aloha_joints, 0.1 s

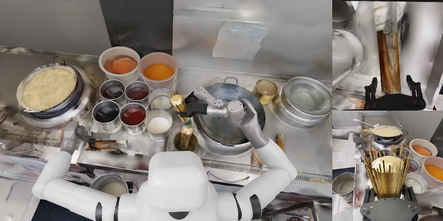R joints 51 54 -32 -114 56 48 37, 437 -45 497, 36 85 -38, 93 -35 9, 54. L joints -54 67 75 -67 -1 -2 -59, 446 460 91, 17 -13 -98, -99 -1 -17, 71. Camera -93 42 1293, 54 -2 -84, -3 -100 1
[-0.938, 1.162, 1.301, -1.177, -0.016, -0.044, -1.028, 0.98, 0.889, 0.938, -0.553, -1.981, 0.984, 0.833, 0.646, 0.74]

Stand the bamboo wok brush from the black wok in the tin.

[-0.920, 1.111, 1.301, -1.055, -0.042, -0.145, -1.006, 1.00, 0.641, 0.942, -0.434, -2.077, 1.116, 0.758, 0.515, 0.18]
